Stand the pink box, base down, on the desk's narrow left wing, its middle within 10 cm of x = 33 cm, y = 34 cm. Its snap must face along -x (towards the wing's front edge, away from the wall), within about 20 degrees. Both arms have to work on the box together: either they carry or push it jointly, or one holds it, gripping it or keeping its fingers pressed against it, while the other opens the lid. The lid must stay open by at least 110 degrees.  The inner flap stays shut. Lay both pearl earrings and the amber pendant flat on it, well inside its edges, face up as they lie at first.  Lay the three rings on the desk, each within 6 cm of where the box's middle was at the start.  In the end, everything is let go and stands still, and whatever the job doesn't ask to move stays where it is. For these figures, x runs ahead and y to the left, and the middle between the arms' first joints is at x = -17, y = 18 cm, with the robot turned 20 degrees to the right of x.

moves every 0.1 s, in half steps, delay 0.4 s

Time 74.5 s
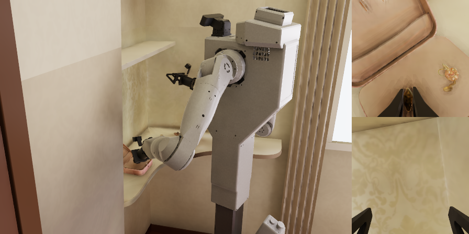C519 R490610766411474537533519592090e626675706 L446704655452568556581511557011e510632529

L493494505
L493494505
L493494505
L493494505
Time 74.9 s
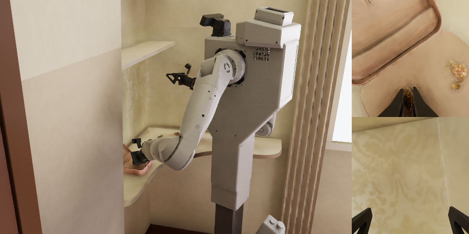C519 R490610766411474537533519592090e626675706 L445706654452567556581511557011e510632529

L493496505
L495496503
L498496504
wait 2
L500498500500498500525
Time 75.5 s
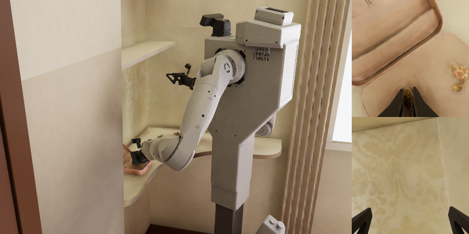C519 R490610766411474537533519592090e626675706 L445706654451567556581511557011e510632529

L500500500500498500525
L500500500500500500517
hold
L499500498
hold
